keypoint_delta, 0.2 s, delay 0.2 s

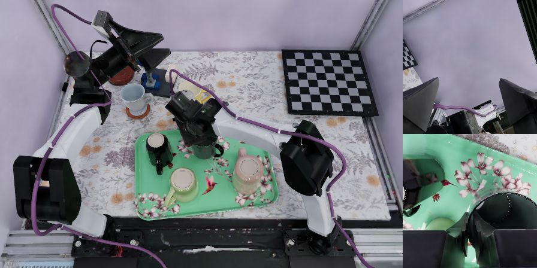R -55 840 475, -24 87 44, 90 4 43, 8. L -112 523 560, 81 -29 52, -4 -90 -43, 88. Camera 948, -2 86 51, 100 3 0

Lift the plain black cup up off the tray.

R549414509445471493429484483 L500500500500496498500504502
